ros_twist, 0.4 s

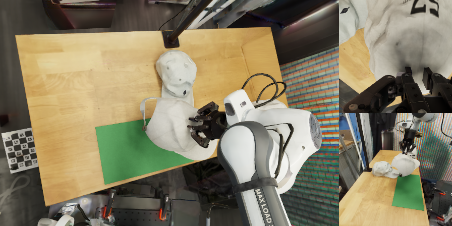R 492 -13 266, 6 30 -95, -99 17 -1, 17. Camera 383 292 886, 19 -35 -92, 15 -91 38

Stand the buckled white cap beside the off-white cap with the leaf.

twist: {linear: {x: 0.102, y: -0.017, z: 0.005}, angular: {x: 0.00, y: -0.01, z: -0.48}}
gripper: {position: 0.000}
